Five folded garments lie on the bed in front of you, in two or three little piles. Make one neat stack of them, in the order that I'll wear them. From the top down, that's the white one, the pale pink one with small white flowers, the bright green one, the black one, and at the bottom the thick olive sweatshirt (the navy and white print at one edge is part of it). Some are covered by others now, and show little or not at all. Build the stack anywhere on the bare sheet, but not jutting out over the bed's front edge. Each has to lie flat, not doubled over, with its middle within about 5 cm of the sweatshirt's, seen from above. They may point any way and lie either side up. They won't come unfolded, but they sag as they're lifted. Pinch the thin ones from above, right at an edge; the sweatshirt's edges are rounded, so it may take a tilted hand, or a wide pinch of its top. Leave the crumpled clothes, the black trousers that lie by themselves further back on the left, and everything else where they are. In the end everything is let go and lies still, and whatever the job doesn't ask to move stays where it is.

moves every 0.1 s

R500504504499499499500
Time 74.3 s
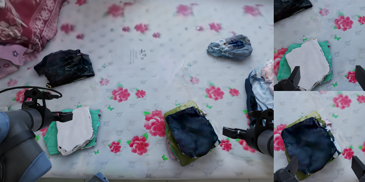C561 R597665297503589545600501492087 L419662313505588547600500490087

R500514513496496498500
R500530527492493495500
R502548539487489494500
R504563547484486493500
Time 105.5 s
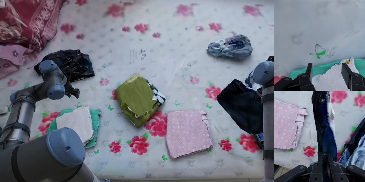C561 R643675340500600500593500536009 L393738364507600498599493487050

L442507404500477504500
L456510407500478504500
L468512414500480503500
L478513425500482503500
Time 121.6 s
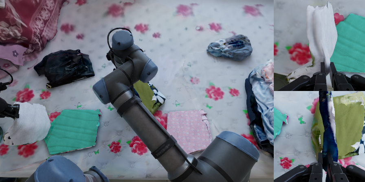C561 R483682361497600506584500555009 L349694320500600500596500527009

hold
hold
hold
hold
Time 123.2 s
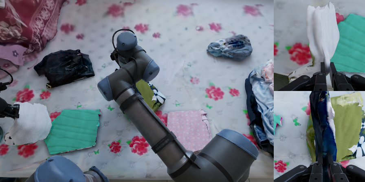C561 R487688366497600506584499555009 L349694320500600500596500527009

R558588560497500498491
R572599556497499498491
R579598547497499498491
R572587540497500499491
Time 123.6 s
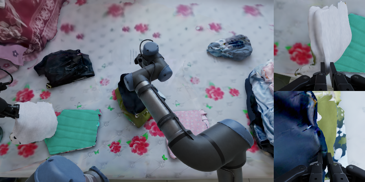C561 R518730391500600501583499555009 L349694320500600500596500527009

R544551519
R514518506
R512514504
hold
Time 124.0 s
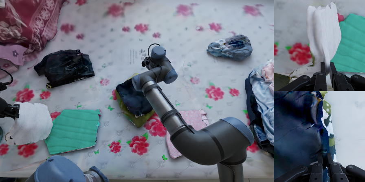C561 R526739394500600500583500555009 L349694320500600500596500527009

hold
hold
hold
hold
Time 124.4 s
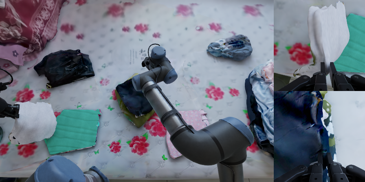C561 R526739394500600500583500555009 L349694320500600500596500527009

hold
hold
hold
hold
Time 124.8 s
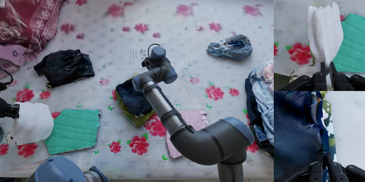C561 R526739394500600500583500555009 L349694320500600500596500527009

hold
hold
hold
hold
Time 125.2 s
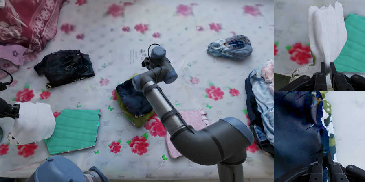C561 R526739394500600500583500555009 L349694320500600500596500527009

hold
hold
hold
hold
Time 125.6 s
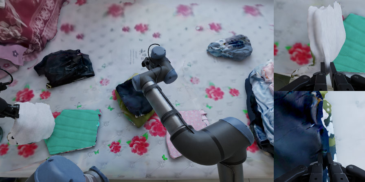C561 R526739394500600500583500555009 L349694320500600500596500527009

hold
hold
hold
hold
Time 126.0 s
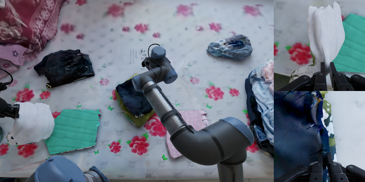C561 R526739394500600500583500555009 L349694320500600500596500527009

hold
hold
hold
hold
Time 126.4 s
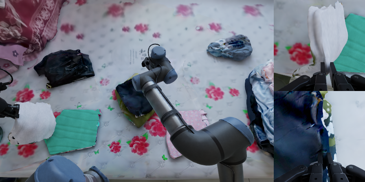C561 R526739394500600500583500555009 L349694320500600500596500527009

hold
hold
hold
hold
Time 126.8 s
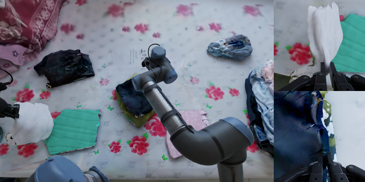C561 R526739394500600500583500555009 L349694320500600500596500527009

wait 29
R500506500
R500512500
R500514500
R500514500
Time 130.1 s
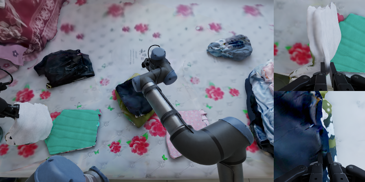C561 R525741394499600501583500555009 L349694320500600500596500527009

R500511500
R502508501499500499514
R503506501499500499506
R506503502499500499521
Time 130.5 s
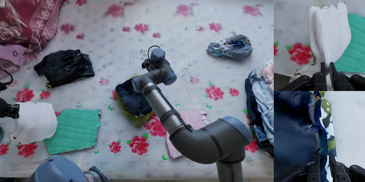C561 R526743394500600500583500555017 L349694320500600500596500527009

R507500503499500500513
R507495504500500500533
R505492504500500500523
R503489502500500500520
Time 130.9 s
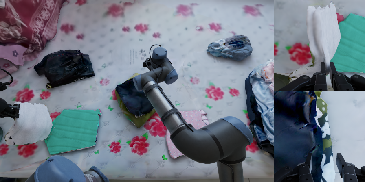C561 R528741395500600500583500555047 L349694320500600500596500527009

R502484501500500500507
R501483500
R500482500
R500489501
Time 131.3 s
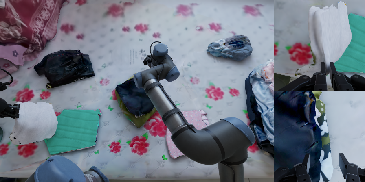C561 R528735395500600500583500555050 L349694320500600500596500527009

R500495500
hold
hold
hold
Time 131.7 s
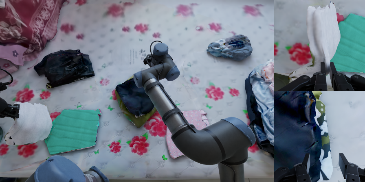C561 R528735396500600500583500555050 L349694320500600500596500527009

hold
hold
hold
hold
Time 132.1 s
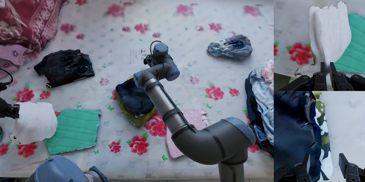C561 R528735396500600500583500555050 L349694320500600500596500527009

hold
hold
hold
hold
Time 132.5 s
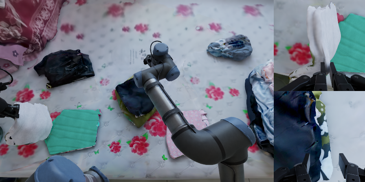C561 R528735396500600500583500555050 L349694320500600500596500527009

hold
hold
hold
hold
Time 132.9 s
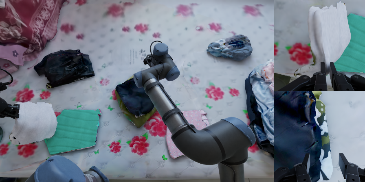C561 R528735396500600500583500555050 L349694320500600500596500527009

hold
hold
hold
hold
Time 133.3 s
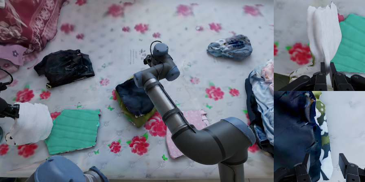C561 R528735396500600500583500555050 L349694320500600500596500527009

hold
hold
hold
hold
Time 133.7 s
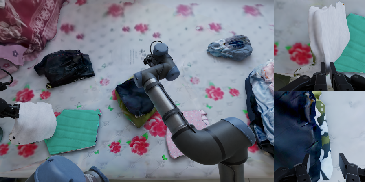C561 R528735396500600500583500555050 L349694320500600500596500527009

hold
hold
hold
hold
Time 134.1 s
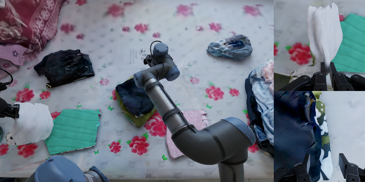C561 R528735396500600500583500555050 L349694320500600500596500527009

hold
hold
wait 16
R496500499
R484502495499502500500
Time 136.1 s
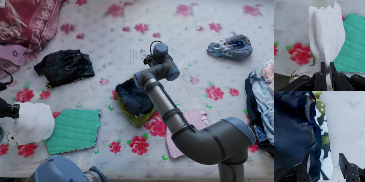C561 R528735395500600500584500555050 L349694320500600500596500527009

R467504488499505500500
R450506479499507500500
R436508471499509500500
R425507464498510501500
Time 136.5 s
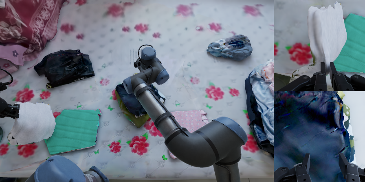C561 R509737388500600498588501547050 L349694320500600500596500527009

R418508457498512501500
R414509449498513500500
R412510442498514499500
R414509437498514499500
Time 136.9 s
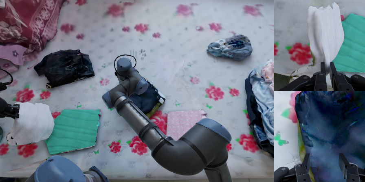C561 R478741370500600496595502532050 L349694320500600500596500527009

R418510433498514500500
R424509431498513499500
R431509431498513499500
R439507435498511499500
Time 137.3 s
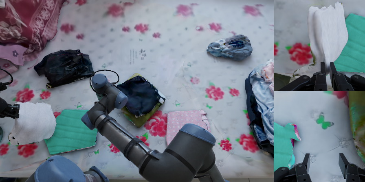C561 R451744346500600493599501516050 L349694320500600500596500527009

R449507440498510499500
R459505450499508499500
R471504462499507499500
R482502476500504499500
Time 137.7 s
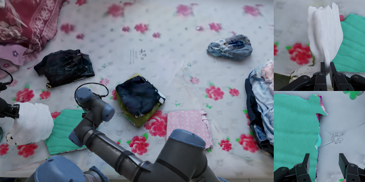C561 R437747329500600491600500505050 L349694320500600500596500527009

R492500489
R498500497
hold
hold
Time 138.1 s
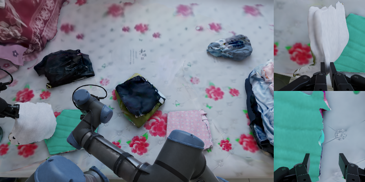C561 R436747328501600491600500505050 L349694320500600500596500527009

hold
hold
hold
hold
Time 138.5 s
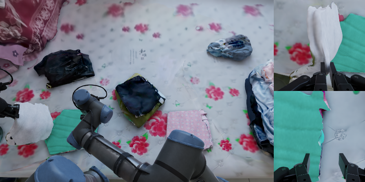C561 R436747328501600491600499505050 L349694320500600500596500527009

hold
hold
hold
hold
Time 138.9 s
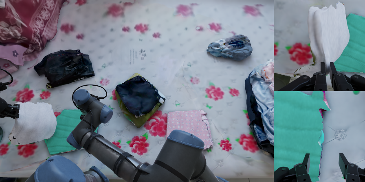C561 R436747328501600492600499505050 L349694320500600500596500527009

hold
hold
hold
hold
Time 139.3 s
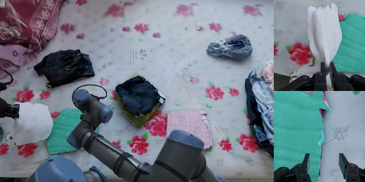C561 R436747328501600492600499505050 L349694320500600500596500527009

hold
hold
hold
hold
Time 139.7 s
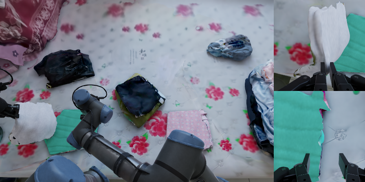C561 R436747328501600492600499505050 L349694320500600500596500527009

hold
hold
hold
hold
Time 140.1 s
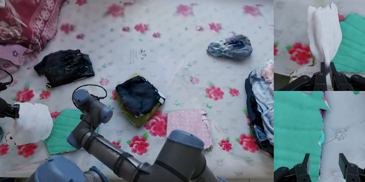C561 R436747328501600492600499505050 L349694320500600500596500527009

hold
hold
hold
hold
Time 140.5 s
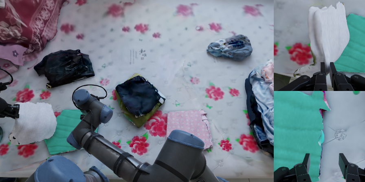C561 R436747328501600492600499505050 L349694320500600500596500527009

hold
hold
hold
hold
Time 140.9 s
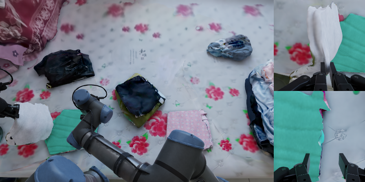C561 R436747328501600492600499505050 L349694320500600500596500527009

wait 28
R500506499
R500512499
R499517498
R499518498
R499517498
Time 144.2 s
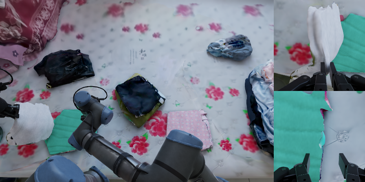C561 R435751328500600492600500505050 L349694320500600500596500527009

R500516498
R500515498
R500514498
R500513499
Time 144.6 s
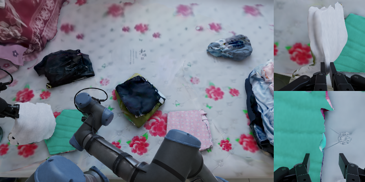C561 R435755327500600492600500505050 L349694320500600500596500527009

R500512498
R500510498
R500509498
R500509499
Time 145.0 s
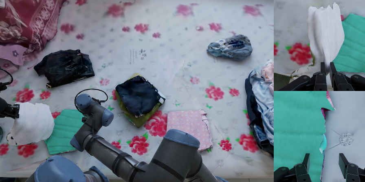C561 R435757327500600492600500505050 L349694320500600500596500527009

R501509499
R501509498
R501507498
R500507499
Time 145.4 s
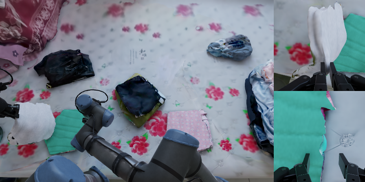C561 R435759327501600492600500505050 L349694320500600500596500527009

R500507499
R500508499
R500506499
R501505499499500500460
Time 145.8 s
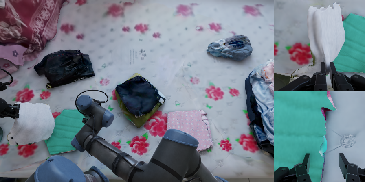C561 R435760327501600492600500505050 L349694320500600500596500527009

R500504499499500500460
R500504498499500500460
R500503499500500500466
R500501500500500500482
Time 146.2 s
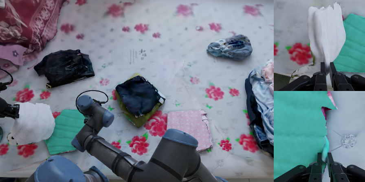C561 R435761327500600491600500505011 L349694320500600500596500527009

R500500500500500500490
R500499500500500500490
R500500500500500500490
hold
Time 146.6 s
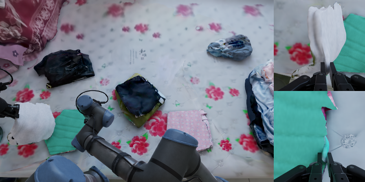C561 R435761327500600491600500505010 L349694320500600500596500527009

hold
hold
hold
R500495500
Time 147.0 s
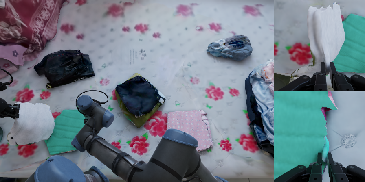C561 R435761327500600491600500505010 L349694320500600500596500527009

R500490500
R500490500
R500493500
R500497500
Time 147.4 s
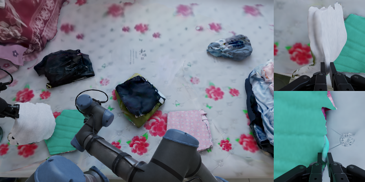C561 R435759327501600491600500505010 L349694320500600500596500527009

R500497500
hold
hold
hold
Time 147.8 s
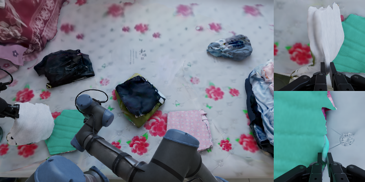C561 R435758327500600491600500505010 L349694320500600500596500527009

hold
hold
hold
R501495502500499500490
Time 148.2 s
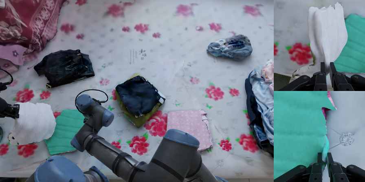C561 R435758327500600491600500505010 L349694320500600500596500527009

R503479508501496501490
R508455516502491502490
R514430524504486503490
R522410528505482504490
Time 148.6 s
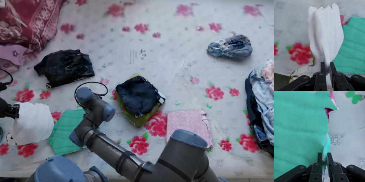C561 R439741332499600494599502517010 L349694320500600500596500527009

R530396529506479504490
R539385527506478504491
R548379523507476503491
R556378517508476503491
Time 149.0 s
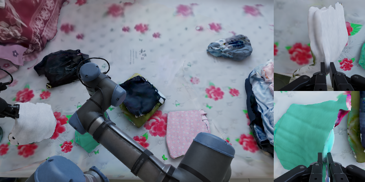C561 R454700341496600501590503544009 L349694320500600500596500527009

R561382510508476502491
R563392503508478502491
R561404498507480501491
R554421494506484501491
